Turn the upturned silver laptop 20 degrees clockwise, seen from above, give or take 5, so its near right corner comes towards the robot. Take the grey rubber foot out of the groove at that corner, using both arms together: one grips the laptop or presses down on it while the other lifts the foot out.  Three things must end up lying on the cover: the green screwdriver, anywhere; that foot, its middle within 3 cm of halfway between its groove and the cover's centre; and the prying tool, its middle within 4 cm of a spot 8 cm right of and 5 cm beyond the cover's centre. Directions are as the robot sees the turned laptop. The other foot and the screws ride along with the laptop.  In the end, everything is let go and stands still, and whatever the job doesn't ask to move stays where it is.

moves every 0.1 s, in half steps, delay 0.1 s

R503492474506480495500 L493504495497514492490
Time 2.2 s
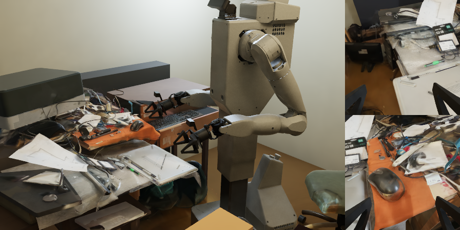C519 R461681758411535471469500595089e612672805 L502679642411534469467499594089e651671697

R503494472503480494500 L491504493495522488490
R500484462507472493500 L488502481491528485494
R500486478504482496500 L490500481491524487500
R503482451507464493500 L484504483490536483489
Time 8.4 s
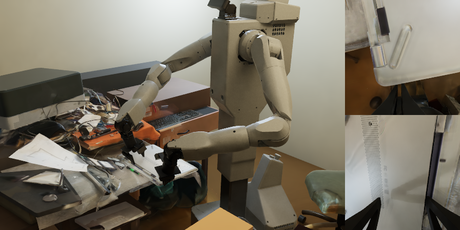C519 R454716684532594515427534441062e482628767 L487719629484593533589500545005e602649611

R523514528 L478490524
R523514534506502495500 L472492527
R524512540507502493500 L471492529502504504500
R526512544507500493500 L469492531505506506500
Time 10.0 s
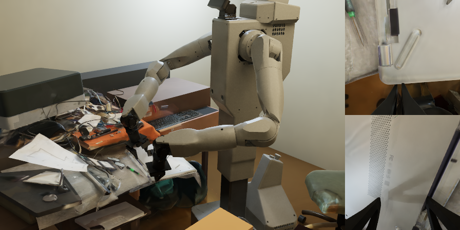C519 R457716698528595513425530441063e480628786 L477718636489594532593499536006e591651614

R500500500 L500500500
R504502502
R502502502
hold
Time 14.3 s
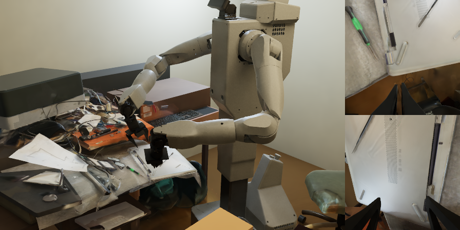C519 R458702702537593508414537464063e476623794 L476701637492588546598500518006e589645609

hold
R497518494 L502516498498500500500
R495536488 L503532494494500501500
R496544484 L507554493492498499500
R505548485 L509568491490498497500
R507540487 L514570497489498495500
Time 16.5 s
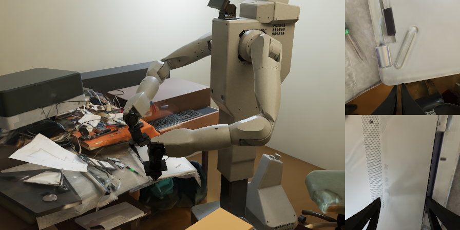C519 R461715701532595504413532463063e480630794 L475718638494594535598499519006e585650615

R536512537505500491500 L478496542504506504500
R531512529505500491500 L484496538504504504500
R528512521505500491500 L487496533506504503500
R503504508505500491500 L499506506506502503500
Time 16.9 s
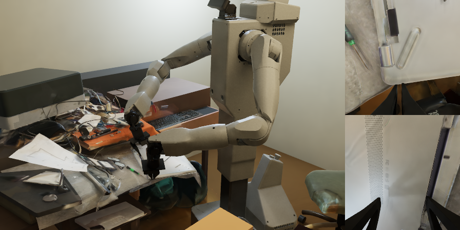C519 R462716704532594504413532463063e481630797 L473718640495594535599499517006e583650616

R478496498505500491500 L506514481506502503500
R482470502505500493500e493488489 L506486483
R490446497e489480509 L505454491
R508428503498502500500 L505420508
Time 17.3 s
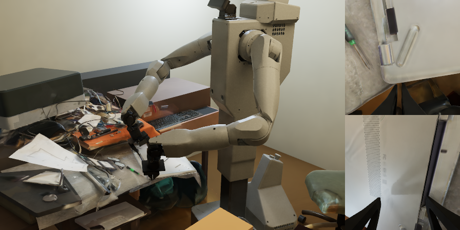C519 R461712704537593508414537464062e480628797 L474716640495592538599499515006e584649614

R510426517496508504500 L498400520
R517450533493516507491 L492422545498496502500
R526478540491522511491 L492458561496494500500
R530498541493520509500 L496482563498494500500
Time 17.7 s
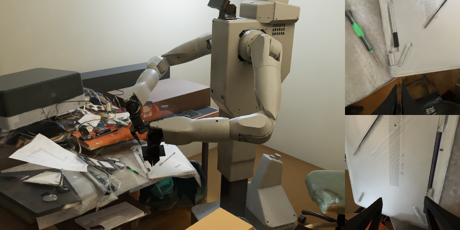C519 R462698706530595497409528470053e479625806 L472699644491593536598501519006e584647612

R545510550494520505495 L501494576500496498500
R531508531496512502495 L503496550
R523488532495518511500e456380544 L499494552500496500500
R509466527489522515500e465388550 L499492554
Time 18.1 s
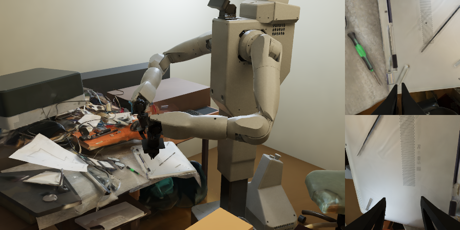C519 R471704712530595493407527477048e479620817 L472698655492593536598500522006e582648614

R516468539490528517495e482404566 L498490566500494500500
R531478555489530515495e504434584 L498486581500494500500
R535486555491526513500e518466581 L497490575
R543488554491526511495e532490585 L497492575500496500494
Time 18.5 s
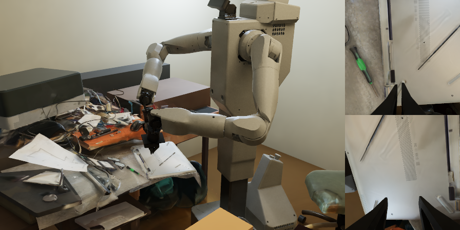C519 R474699716516597481402515491043e478609827 L472696668491593535597500526006e580651617

R543490550491524509495 L495492575498492500494
R538496541493520507500 L497494569498494500500
R549500548491522507494 L499516556
R555498551489526509494 L497538534
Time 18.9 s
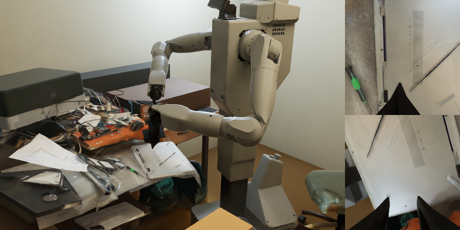C519 R480696724503596472400505507035e486610842 L471696680490594534596500529000e578654622

R548502540492518503500 L500534518
R540510540494516503495 L505526508
R529506529493520509495 L505516506
R533498525491520509500e549518546 L503514506
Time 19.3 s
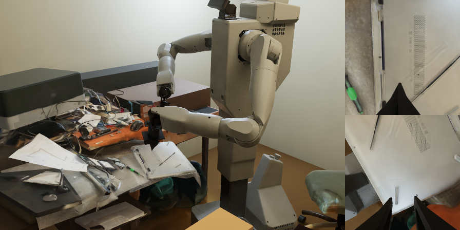C519 R486695729492593465402499521027e495613852 L470700681489594533596501530000e577655624

R533518527496510500500e537518531 L503510506
R526530520 L503506506
R509526513 L502504504e505512514
R502514504 L502504504e506514516
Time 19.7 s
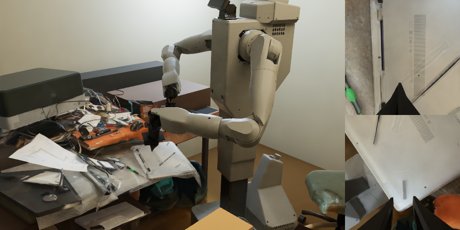C519 R491699734490593464403500525027e500616857 L470701681489594532596501529000e578656625

R506514503500502500500 L507506511
R506512503
R508516503 L498498496
R506516501
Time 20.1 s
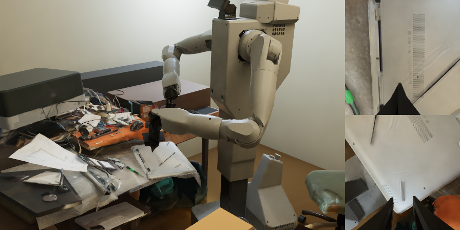C519 R491700734489593464404499526027e500616857 L471702682489594533596501529000e578657626

R504514500
R504508500
R504504502e508508503
R504502502e508508503
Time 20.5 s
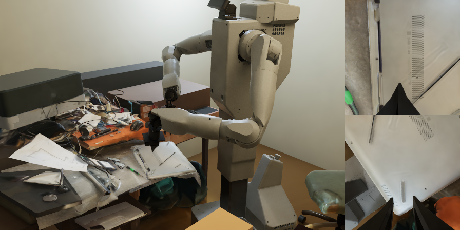C519 R491702733489592464404499526027e501617856 L471702682490594533596500529000e578657626

R506504503
R504504504
hold
hold
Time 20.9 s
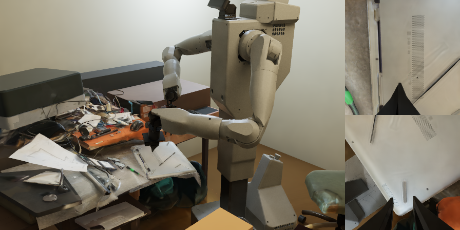C519 R492702734490593464404499526027e501618856 L471702682490594533596500529000e578658626

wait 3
R498520500 L500522500
R498540498500498500500 L502542498
R496554498500496500500 L502556498
R504556498 L504558498
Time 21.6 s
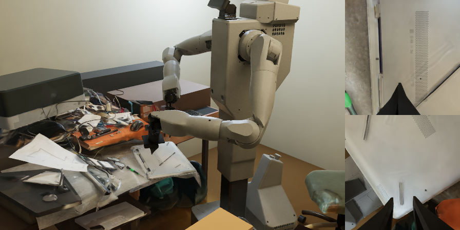C519 R491708734490593464403499525027e502620856 L471708681489594533596501529000e579659628

R500544498e511528493 L502544500
R500532498e516528496 L502530502
R506524499 L500520502
R512522501 L498516502
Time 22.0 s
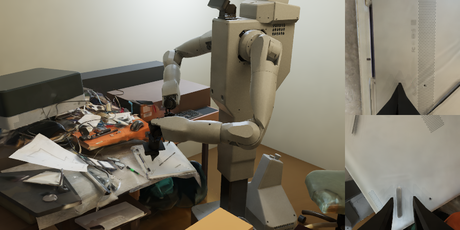C519 R490715734490593464403499524027e503624854 L471715681489594533596500530000e580661630

R504512498 L498516500
R500510498 L500518500
R500508498500500500479 L500516500e505510512
R500508498500500502479 L500516500
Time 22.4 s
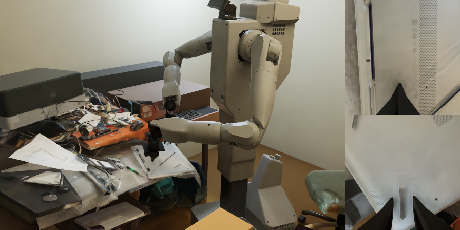C519 R492716734493593463403502523015e503625854 L471715681490593534596500529000e580661631

R494508501500500504492 L500516500
R504506500e506508499 L502516500
R502504500 L502516500
R502506502 L502516502
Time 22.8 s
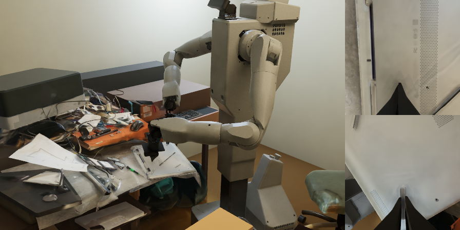C519 R491716734491593464403499524005e503625854 L470715681490593534596500529000e580662631

R502500500 L502516500
R502496500 L502516502
R502486500 L502516500
R500478500 L502516500
R502462498 L502516500
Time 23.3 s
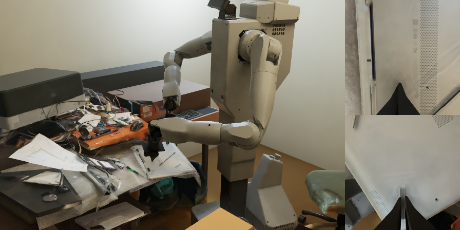C519 R491715734490593464403499524005e504625854 L470715681490593534596500529000e580662631

R502452500 L502516502
R496468500 L502516500
R494486501 L502516500
L502516500
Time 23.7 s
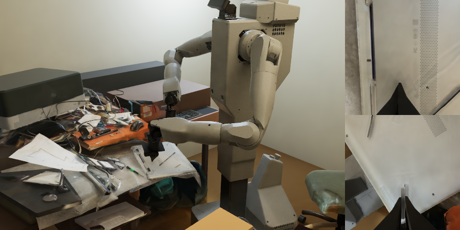C519 R492708733491593463403500523005e504623856 L470715681490593534596500529000e580662631

L502516500
L502516500
L502516502
L502516500
L502516500
L502516502
L502516500
L502516500
L502516502
L502516502
R496500482500490500500 L502492500
R495498464500478500500 L502468500
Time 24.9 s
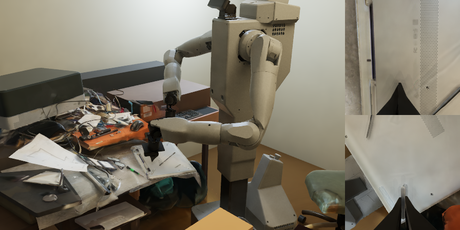C519 R492709734492593464402500521005e502623854 L470715681489593534596500529000e580661631

R486494435498464502500 L487434487496490498514
R481488411496454502500 L467406471494484499508
R477488406496452504500 L426424441488472499521
R473492410498450504500 L397448415482460498513
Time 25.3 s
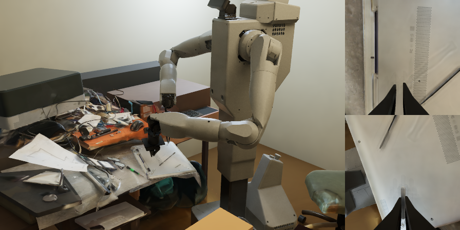C519 R490709721503593464400500492005e494622844 L467704678490595530592498538013e574658630

R482510435498470502500e474518438 L395476412481456494524
R486526459498490502500e505542467 L403480427483458492517
R503542490 L434506458489474495512e443494536
R529552511503498492500 L460528480496488498500e472514543
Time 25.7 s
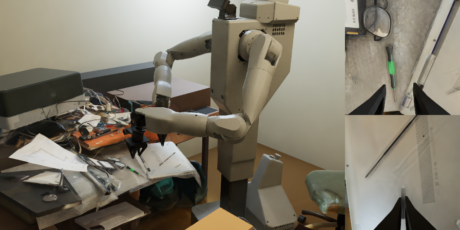C519 R485712711505593463402497479005e488624834 L448701660488598513578501563038e563654631

R517528506 L492540503
R499508494e516522500 L507540509
R500500500500500500500 L500500500
R500500500500500500500 L500500500
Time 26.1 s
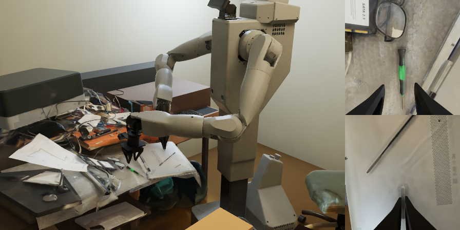C519 R485714712505593463402497480005e490626834 L448707661490598514577499564040e560655636

R504504504 L498498498
hold
hold
R502498498e494492497
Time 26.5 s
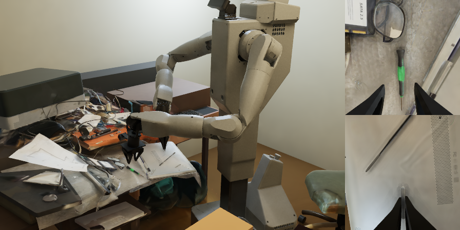C519 R486715713506593464402498479005e491627835 L447707661489598514577500564040e560656636

Re494492499
hold
hold
hold
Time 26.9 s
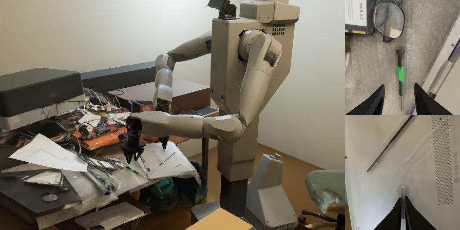C519 R486714713506593464402499479005e490627834 L447707661489598514577500564040e560656636

hold
hold
R506504497
R510506495
R510510497
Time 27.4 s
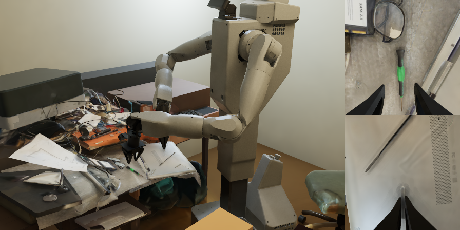C519 R486715713505593464402497479005e490627834 L447707661489598514577500564040e560656636

R510510497
R510510499e514520501
R508510499e516520502
R508510503
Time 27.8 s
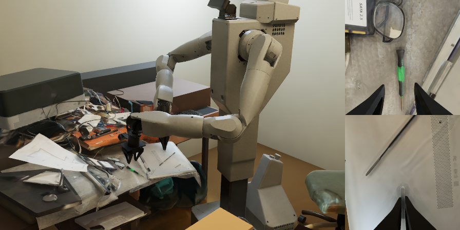C519 R486715712505593463402496479005e491628834 L447707661489598514577500564040e560656636

R511510505
R504504502
R506504501
R506504501
R504504502
R504504502
R504504502
R504504502
R504504502
R504504502
R504502502
R504502502
R502502502
R502502502
R502502502
hold
R502502502
R504502502500500500513 L502520498
R502502500500500500513 L506540495
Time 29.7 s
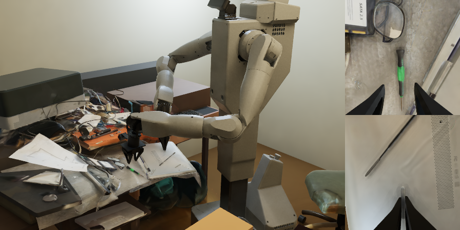C519 R486716712504593463402496479009e492629834 L447707661488598513577501564040e560656636

R504480502500500498509 L510554495500498500500
R511458505 L514562499
R493426533494496497518 L510548503e512526537
R465400554484492502518 L507532505e506524538
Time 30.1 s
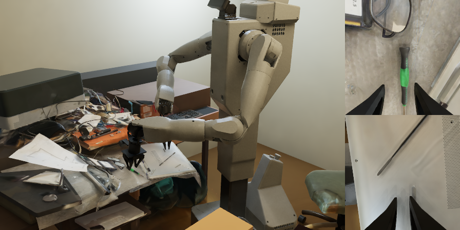C519 R493712714512593464403503476025e493626839 L448717659488598513576501564040e562659639

R436394587480492502533 L501520510
R430398603478492502524e548418620 L499514510
R440400608476490500534e562422621 L499512506
R449398617474488499524e572418620 L500512504
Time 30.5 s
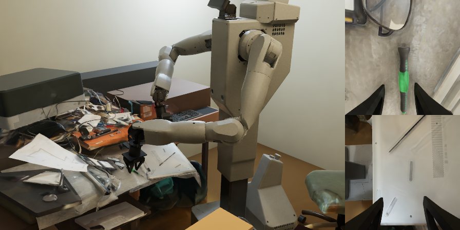C519 R484695728516587453405501470066e498614854 L448718658487598513576501565040e563661644

R460412608478490498524e566424602 L502510504500500498460e500512524
R459422596482492500513e560434583 L502510504500500498460e501514528
R462442560488496503507e539454552 L508516517502502498475
R470470525495502507500 L503510508500502500488
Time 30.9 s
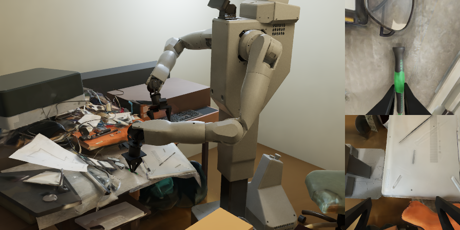C519 R481684745523581446407502464089e506606867 L448718658487598513576501565012e563663646

R485486495497500506500 L505508506500500500488
R491486487497500506500 L504506504500500498488
R487486491497500506500 L504502504
R485486493 L502498504
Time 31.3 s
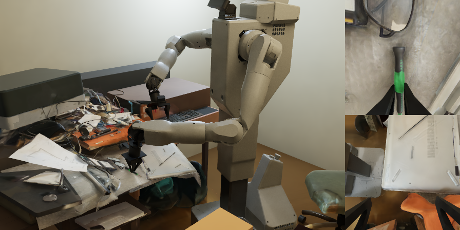C519 R481684745522581446407502464089e508604869 L447718658487598513576502565012e563663646

R485486495 L502486504
R489490495 L502474504
R492492497 L502458502e500502502
R494494497 L497444494e500500498
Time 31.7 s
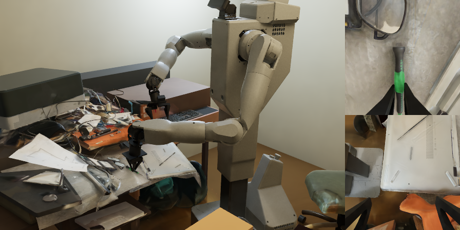C519 R480684745521581446407500464089e508604869 L450717661491599514577498564012e563663646

R496496498 L491458489
L489476493
L493488491
L495490492
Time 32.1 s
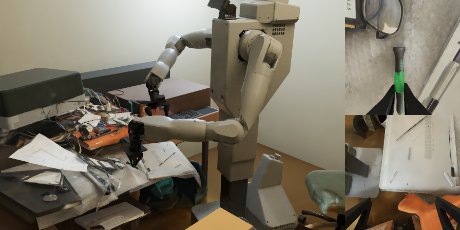C519 R480683745521581445407500464089e508603869 L449712661489598514577500564012e563663646

L493490493
L493490491
L495492492
L498492496
L498496498
hold
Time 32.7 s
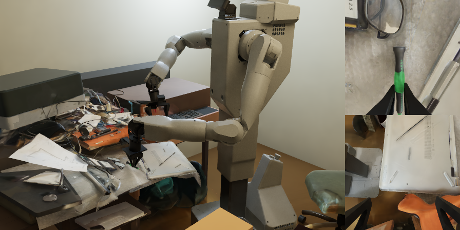C519 R480683745521581445407500464089e508603869 L449712660489598514576500565012e563663646

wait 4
L513488513500512500490
L527476528500524500490
L547468548500542502490
L560472561500552502490
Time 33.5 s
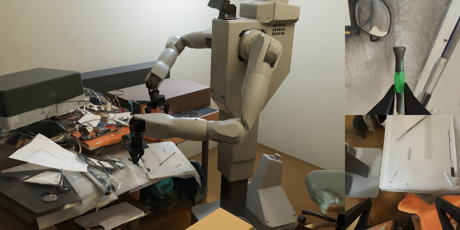C519 R480683745521581445407500464089e508603869 L452707665490598515585501552012e565662643

L573486571500556500490
L580504577500556498490
L580514577500556498490e529492463
L576516575500556500490e520484460
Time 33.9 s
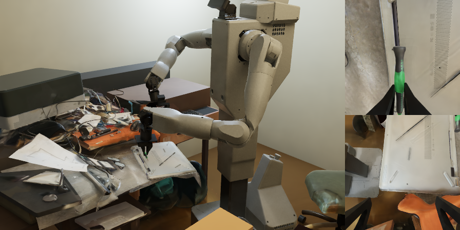C519 R480683745521581445407500464089e508603869 L467706682497598518599500514012e571662639

L548528538498534500490
L513534509498512502490
L500532498
L506530501e499492486
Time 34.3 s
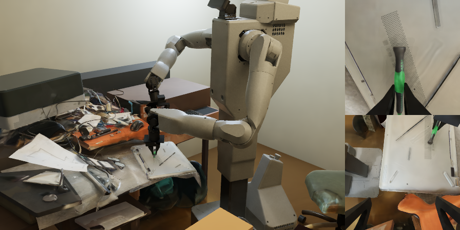C519 R480683745521581445407500464089e508603869 L473712687500598517600501498012e573661635

L505520506e496488482
L504514500
L499508492
L501508494
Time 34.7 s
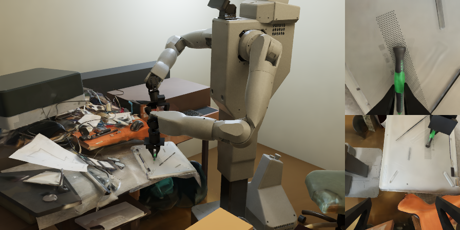C519 R480683745521581445407500464089e508603869 L474714689500598518600501496012e572660634

L502508496
L502506498e499492488
L502506496e499492488
L499506492
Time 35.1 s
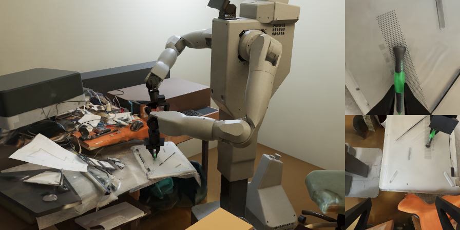C519 R480683745521581445407500464089e508603869 L474714689500598518600501496012e572660633

L500504496
L504506500
L504506498
L502504498
L500502498
L500502496
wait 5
L500500498500500500517
L500500498500500500516
L500482498500500500514
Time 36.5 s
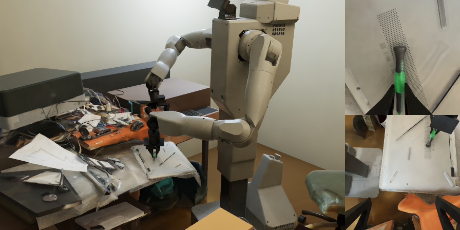C519 R480683745521581445407500464089e508603869 L473715687499598517600501498026e572659632

L505456510
L509434511504508500500e489470465
L515422509504514502500e487460453
L530428495508532501500
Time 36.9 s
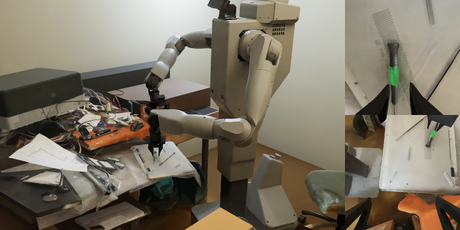C519 R480683745521581445407500464089e508603869 L477708689503598519600499493027e573656628

L548446493512546501500
L560466498514554497500
L562480498512554495500e511458449
L545504506508534497500e502466462
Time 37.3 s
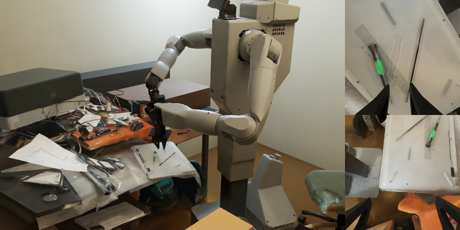C519 R480683745521581445407500464089e508603869 L488702687511596525592500460027e575651619

L518516498502512502500
L494510497
L503514508
L503504512e491492495
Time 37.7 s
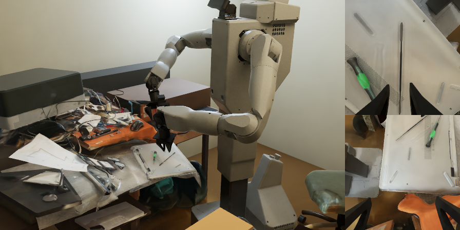C519 R480683745521581445407500464089e508603869 L490705686511596524590501456027e576647616

L501498512e489490493
L501490510
L494486505
L496488504
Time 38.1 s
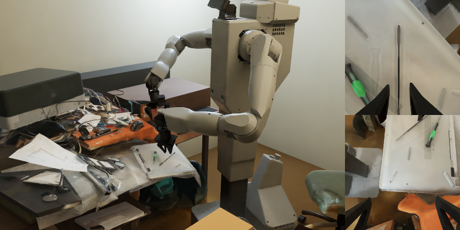C519 R480683745521581445407500464089e508603869 L491707687512596524589501454027e575647615

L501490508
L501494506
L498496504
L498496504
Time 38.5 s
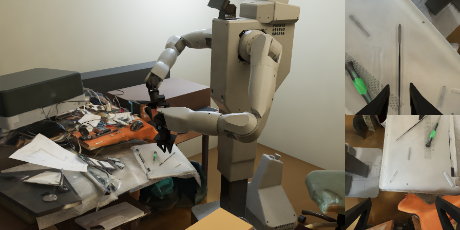C519 R480683745521581445407500464089e508603869 L491706687512596525589500454027e575647615

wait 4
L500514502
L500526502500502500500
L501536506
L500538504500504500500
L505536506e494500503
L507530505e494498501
